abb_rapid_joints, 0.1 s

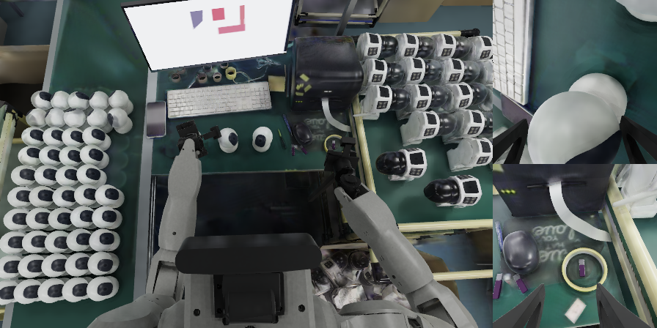R joints 16 -47 13 116 -60 -24 -38, 505 -345 93, 80 -10 -59, -13 -99 0, 50. L joints 4 3 -10 -99 -90 30 75, 586 178 42, 45 11 -88, -83 -31 -46, 89. Camera 140 6 1165, 29 -2 -96, -4 -100 1
T_ROB_R: MoveAbsJ [16.3,-47.0,12.6,116.3,-60.0,-24.1,-37.9], vmax, fine, tool0;
T_ROB_R: g_MoveTo 49.5;
T_ROB_L: MoveAbsJ [4.3,3.5,-9.7,-98.6,-90.0,29.8,74.8], vmax, fine, tool0;
T_ROB_L: g_MoveTo 88.9;

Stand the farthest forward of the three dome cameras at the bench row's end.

T_ROB_R: g_MoveTo 50.4;
T_ROB_L: MoveAbsJ [4.3,3.5,-9.8,-98.8,-90.2,29.9,75.1], vmax, fine, tool0;
T_ROB_L: g_MoveTo 89.7;
